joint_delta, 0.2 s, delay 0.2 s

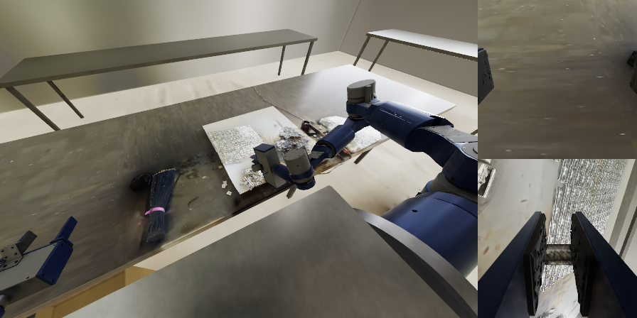R joints -18 59 -14 -130 9 97 6, 481 -278 75, 82 -1 -58, 57 14 81, 15. L joints -71 -12 166 -153 76 83 -104, 450 398 135, 93 0 -36, -1 -100 -1, 86. Torso joints 557. Base. Head -25 50. Camera 114 -28 594, 58 -28 -76, -42 -91 0

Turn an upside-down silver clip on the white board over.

R580548412520542482317495 B500500500
